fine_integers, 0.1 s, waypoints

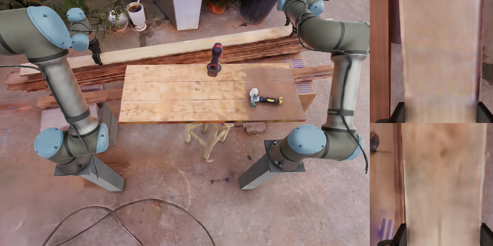R 839 -714 725, 8 2 -100, 98 19 8, 82. L 611 475 726, 8 1 -100, 98 19 8, 82. Camera -301 -19 1667, 45 -1 -89, -1 -100 0
83940,-71418,72493,19688,23805,992,8163,61073,47511,72635,19678,23793,959,8165

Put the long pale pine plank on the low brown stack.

82444,-71898,73194,18704,22603,3460,4146,59775,46990,73773,18721,22620,3419,4108
